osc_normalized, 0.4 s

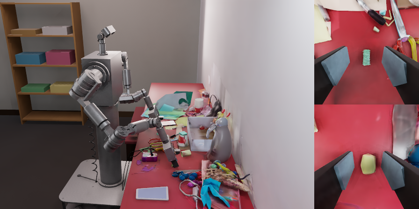R 475 -288 24, 37 8 -93, 17 -99 -2, 46. L 348 111 62, 38 2 -92, 4 -100 0, 55. Camera 512 -1715 906, -9 93 -34, 100 10 0

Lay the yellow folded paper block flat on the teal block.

[0.006, 0.004, -0.009, 0.005, 0.000, 0.016, 0.04, 0.000, 0.000, 0.000, 0.000, 0.000, 0.000, -0.31]
